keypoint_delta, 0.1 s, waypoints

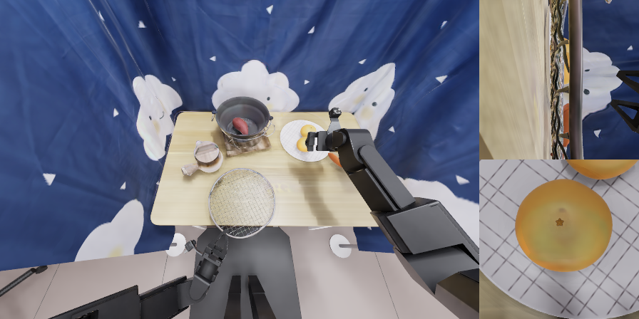R 307 485 336, 0 85 53, 100 1 -1, 95. L -52 603 27, 44 0 90, 3 -100 -2, 7. Base. Camera 638, 0 88 48, 100 0 0

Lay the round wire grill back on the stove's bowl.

R501501499493497501502498503 L503483496499502501500492500 B500500499
